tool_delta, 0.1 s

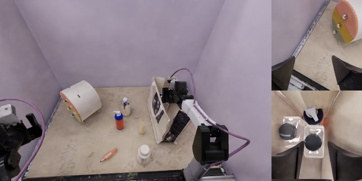R 224 664 573, -19 62 76, 98 9 17, 55. L -455 510 253, -47 43 78, 86 0 51, 87. Camera 839, 1 71 70, 100 -2 0

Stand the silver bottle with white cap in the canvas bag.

R547489447494500495501 L500500500
